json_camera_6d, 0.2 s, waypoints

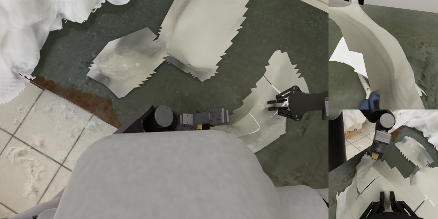R 289 -11 713, -85 9 51, -13 -99 -4, 10. L 198 59 878, 83 12 55, 0 98 -20, 19. Camera 905, 0 -20 -98
{"right": {"position": [0.289, -0.011, 0.713], "rotation": [-0.505, 0.103, -0.857, -0.130, -0.991, -0.042], "gripper": 0.010}, "left": {"position": [0.198, 0.059, 0.878], "rotation": [0.562, -0.168, -0.810, -0.002, 0.979, -0.205], "gripper": 0.019}}

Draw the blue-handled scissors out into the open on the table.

{"right": {"position": [0.290, -0.011, 0.714], "rotation": [-0.510, 0.100, -0.855, -0.129, -0.991, -0.039], "gripper": 0.000}, "left": {"position": [0.203, 0.064, 0.891], "rotation": [0.559, -0.170, -0.811, -0.006, 0.978, -0.209], "gripper": 0.018}}
